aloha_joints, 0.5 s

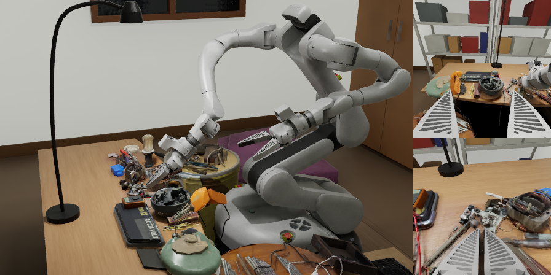R joints 38 1 -144 -85 156 37 -47, 643 -21 26, 70 -10 -71, -15 -99 -1, 7. L joints 128 -3 -8 -164 -6 18 -6, 337 250 232, 93 -2 -37, -1 -100 2, 119. Camera 1014 1693 864, -32 -88 -34, -94 34 0
[2.231, -0.044, -0.133, -2.854, -0.106, 0.307, -0.102, 0.99, 0.669, 0.010, -2.512, -1.488, 2.716, 0.643, -0.817, 0.06]

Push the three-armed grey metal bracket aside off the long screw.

[2.231, -0.044, -0.133, -2.854, -0.106, 0.307, -0.102, 0.99, 0.667, 0.010, -2.513, -1.485, 2.711, 0.645, -0.821, 0.06]
